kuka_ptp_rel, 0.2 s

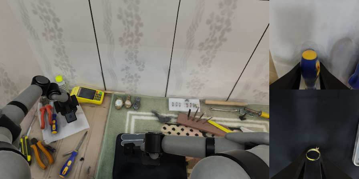R joints -44 45 -83 -122 4 70 -30, 292 -100 2, 3 -1 -100, 100 -5 3, 21. L joints -44 33 -37 -53 -60 -56 -57, 498 288 15, -1 0 -100, -48 87 0, 28. Camera -8 -35 792, 66 1 -75, 3 -100 1

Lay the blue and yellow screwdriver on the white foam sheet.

R: PTP_REL {A1 -0.04, A2 -0.26, A3 -0.09, A4 0.13, A5 -0.13, A6 -0.07, A7 -0.21}
R: GRIP(16.8)
L: PTP_REL {A1 -0.13, A2 0.10, A3 -0.16, A4 -0.14, A5 0.15, A6 0.09, A7 -0.07}
L: GRIP(0.0)
